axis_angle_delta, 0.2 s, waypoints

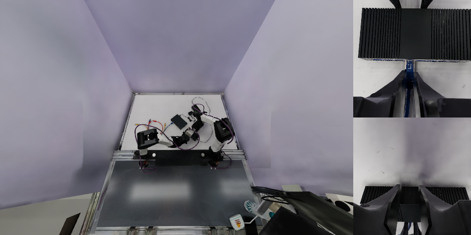R 238 -169 19, 2 -1 -100, -72 -70 0, 22. L 165 -96 26, 61 -59 -54, -70 -72 -1, 12. Camera -171 11 954, 52 0 -86, -1 -100 -1

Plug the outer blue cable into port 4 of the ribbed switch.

right position: -0.3 0.2 0.0; rotation: 0.60 0.79 0.12 1.5; gripper: 2.2
left position: 0.8 -0.8 0.1; rotation: -0.99 0.09 -0.08 0.6; gripper: 0.0
